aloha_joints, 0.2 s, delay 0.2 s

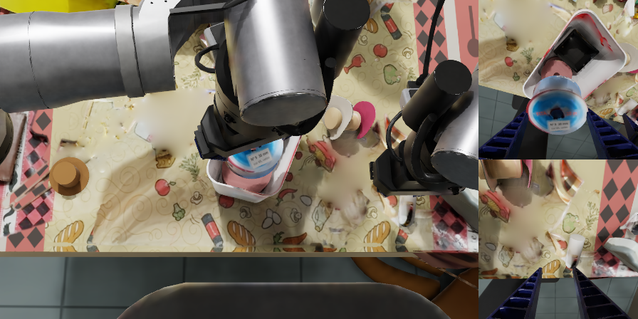R joints -67 -77 74 -119 -81 72 -31, 282 -259 76, -1 0 -100, 1 -100 0, 41. L joints -97 27 -70 -87 91 90 -12, 325 -45 175, 0 0 -100, 33 -94 0, 74. Camera 148 1 858, 23 -4 -97, -1 -100 4
[-1.688, 0.479, -1.225, -1.524, 1.594, 1.568, -0.215, 0.72, -1.169, -1.351, 1.299, -2.076, -1.422, 1.252, -0.538, 0.40]

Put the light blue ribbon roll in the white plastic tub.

[-1.711, 0.484, -1.254, -1.518, 1.619, 1.544, -0.210, 0.32, -1.126, -1.395, 1.305, -2.075, -1.410, 1.205, -0.501, 0.40]
